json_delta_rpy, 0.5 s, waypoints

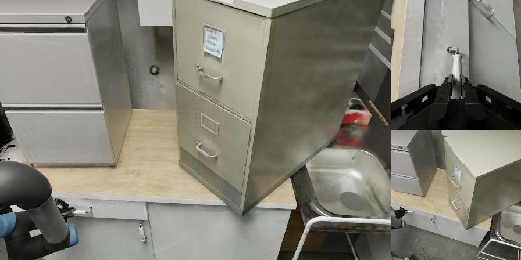R 580 258 -77, 68 -39 -62, -67 1 -74, 12. Camera -208 -288 976, 79 3 -61, 4 -100 0

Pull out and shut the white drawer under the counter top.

{"arm": {"position": {"x": -82.4, "y": 1.7, "z": 0.0}, "rotation": {"roll": -0.1, "pitch": 0.0, "yaw": -0.1}, "grip": 0.00}}
